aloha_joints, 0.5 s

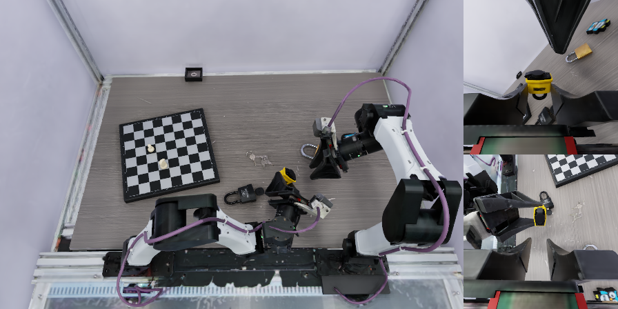R joints -4 84 68 -86 -58 -91, 211 -191 190, -7 85 -52, 98 -4 -20, 34. L joints -86 121 59 69 -68 50, 198 -118 153, 95 -30 3, -19 -69 -70, 44. Camera -172 12 953, 49 2 -87, 0 -100 -3
[-1.508, 2.121, 1.023, 1.201, -1.196, 0.874, 0.51, -0.063, 1.466, 1.183, -1.503, -1.014, -1.594, 0.40]

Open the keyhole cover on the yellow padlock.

[-1.520, 2.167, 1.045, 1.255, -1.237, 0.868, 0.00, -0.003, 1.407, 1.108, -1.370, -1.086, -1.438, 0.40]
